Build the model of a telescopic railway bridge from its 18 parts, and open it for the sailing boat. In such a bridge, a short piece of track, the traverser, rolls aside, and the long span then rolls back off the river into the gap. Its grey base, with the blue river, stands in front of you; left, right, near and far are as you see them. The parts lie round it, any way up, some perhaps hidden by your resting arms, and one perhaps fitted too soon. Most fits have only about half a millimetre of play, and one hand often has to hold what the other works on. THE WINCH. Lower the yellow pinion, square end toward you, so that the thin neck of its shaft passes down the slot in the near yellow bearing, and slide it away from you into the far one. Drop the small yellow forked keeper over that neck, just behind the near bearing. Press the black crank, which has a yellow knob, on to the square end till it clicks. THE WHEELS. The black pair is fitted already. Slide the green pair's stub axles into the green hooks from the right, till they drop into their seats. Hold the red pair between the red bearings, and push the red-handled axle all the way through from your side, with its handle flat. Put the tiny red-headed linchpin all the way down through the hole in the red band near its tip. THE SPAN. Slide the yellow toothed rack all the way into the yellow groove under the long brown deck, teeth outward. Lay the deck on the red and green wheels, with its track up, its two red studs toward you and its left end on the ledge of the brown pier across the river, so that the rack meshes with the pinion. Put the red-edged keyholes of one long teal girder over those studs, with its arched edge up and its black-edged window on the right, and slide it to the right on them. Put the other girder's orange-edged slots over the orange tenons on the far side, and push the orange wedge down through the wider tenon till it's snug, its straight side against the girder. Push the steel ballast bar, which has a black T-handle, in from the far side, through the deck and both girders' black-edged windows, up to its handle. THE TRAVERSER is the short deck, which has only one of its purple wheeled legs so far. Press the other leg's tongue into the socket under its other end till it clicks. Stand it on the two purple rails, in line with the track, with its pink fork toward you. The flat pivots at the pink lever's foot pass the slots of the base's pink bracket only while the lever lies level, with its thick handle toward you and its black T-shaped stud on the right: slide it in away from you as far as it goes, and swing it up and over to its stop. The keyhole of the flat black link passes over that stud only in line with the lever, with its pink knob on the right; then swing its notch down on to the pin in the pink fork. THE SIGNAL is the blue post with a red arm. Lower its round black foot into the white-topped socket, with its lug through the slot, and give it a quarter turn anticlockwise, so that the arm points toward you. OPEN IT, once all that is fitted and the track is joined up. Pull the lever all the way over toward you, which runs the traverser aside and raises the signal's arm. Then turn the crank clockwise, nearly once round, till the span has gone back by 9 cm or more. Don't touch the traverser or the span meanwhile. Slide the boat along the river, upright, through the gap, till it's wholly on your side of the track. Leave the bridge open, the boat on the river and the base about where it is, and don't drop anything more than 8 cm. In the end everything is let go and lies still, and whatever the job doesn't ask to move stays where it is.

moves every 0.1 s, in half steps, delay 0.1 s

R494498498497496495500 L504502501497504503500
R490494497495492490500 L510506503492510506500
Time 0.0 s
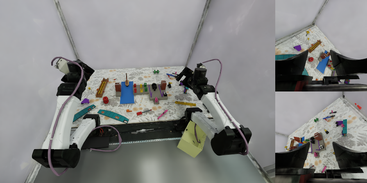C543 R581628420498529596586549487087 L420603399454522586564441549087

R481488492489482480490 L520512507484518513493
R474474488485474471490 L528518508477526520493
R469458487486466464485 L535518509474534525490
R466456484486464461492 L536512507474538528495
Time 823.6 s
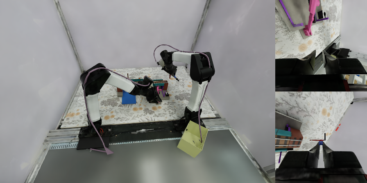C543 R577645452528581551568446549009 L542659395571563532569429485028

R460462458542520544492
R461474441541522548492
R460470436542522552492
R456468447546522558492
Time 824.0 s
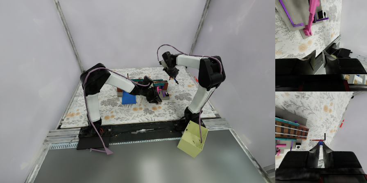C543 R574642442522578559580451535009 L542659395571563532569429485028

R455476451544520559492
R454486455540518561492
R453490460537518561492
R453492465533516563492
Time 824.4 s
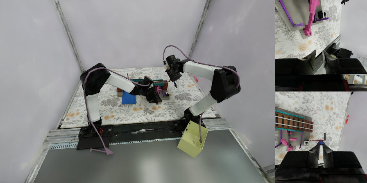C543 R572641431512572569591465521009 L542659395571563532569429485028

R454492471530514560492
R457490482527512552492
R458492490523508546492
R459494496520506538492
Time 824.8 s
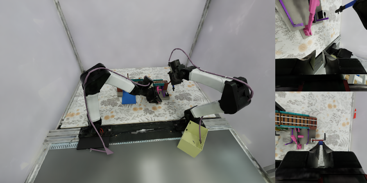C543 R569643425504567575598482511009 L542659395571563532569429485028

R463498497517504536492
R464494498517504533492
R467490501516502530492
R469492505515500523492
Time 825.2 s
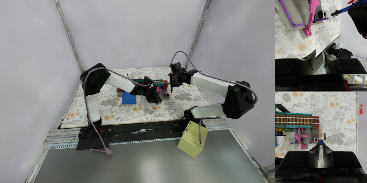C543 R567645423500565576599491507009 L542659395571563532569429485028

R469496508514498517492
R471500509513498516492
R474496512512498513492
R478490513512500513492
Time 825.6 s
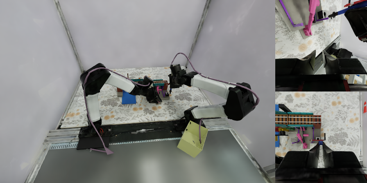C543 R566647422498565576600494507009 L542659395571563532569429485028

R480484514514500512492
R481484513514500512492
R481486513512500510492
R484486513512500510492
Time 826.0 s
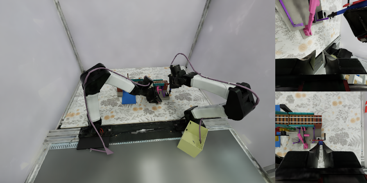C543 R565647422497564577600495508009 L542659395571563532569429485028

R487486512511500509492
R491486511509500508492
R493488508506500505492
R496494505
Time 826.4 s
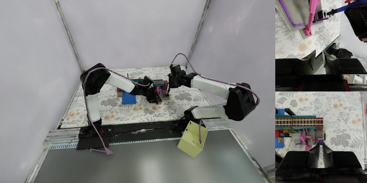C543 R563645424495560580600499507009 L542659395571563532569429485028

hold
hold
R501504498
R501504498
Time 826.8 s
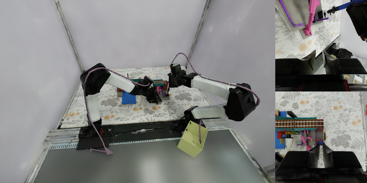C543 R563645424494560580600500507009 L542659395571563532569429485028

R501504498
R501504498
R501504498
R501504498
R500504497
R500504497
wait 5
R500504497
R500506497
R498508496
R498510496497500500492
R497510497
R497508497
R497506497
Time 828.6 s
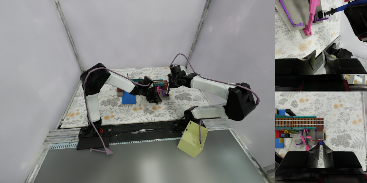C543 R563646423495561579600499507010 L542659395571563532569429485028

R496502499
R494498500
R494498500
R496496502
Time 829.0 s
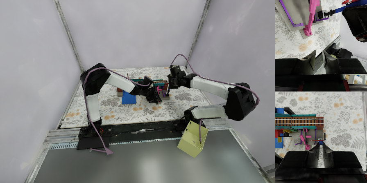C543 R563647423495561579600499508010 L542659395571563532569429485028

R497496503
R497496503
R497496503
R497496503
